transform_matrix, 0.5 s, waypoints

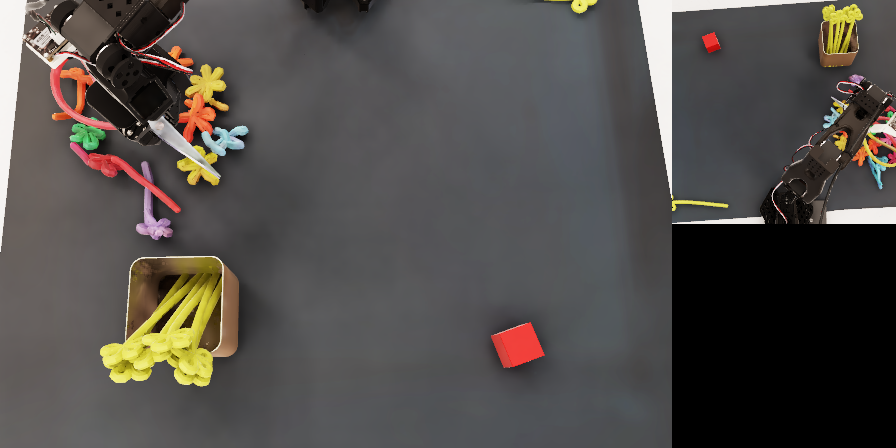R 176 -157 40, -3 2 -100, -78 63 3, 16. Camera 385 14 561, -24 -1 -97, -4 100 0
matrix: -0.628 -0.778 -0.028 0.176 -0.778 0.628 0.019 -0.157 0.003 0.034 -0.999 0.040; gripper: 0.016

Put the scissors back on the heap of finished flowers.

matrix: -0.630 -0.776 -0.016 0.178 -0.777 0.630 0.010 -0.159 0.003 0.019 -1.000 0.032; gripper: 0.000
